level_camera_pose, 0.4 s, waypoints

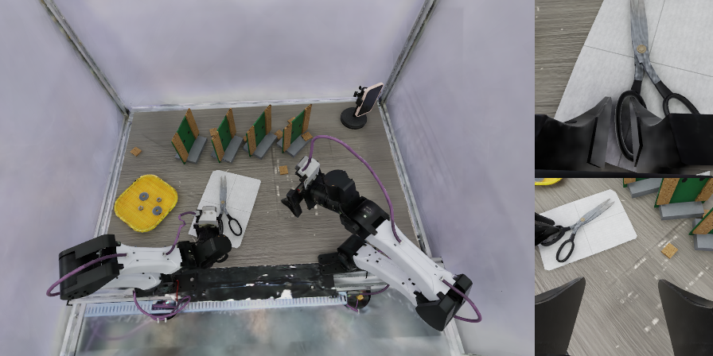R 64 774 360, -71 42 56, 62 1 78, 86. L -214 943 317, -3 39 92, 100 6 1, 21. Camera 977, -2 89 46, 100 2 0
R516694340429542556562501578086 L447736329497539592600506501021

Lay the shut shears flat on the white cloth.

R516694340429542556562501578087 L447728329497540591600507500020
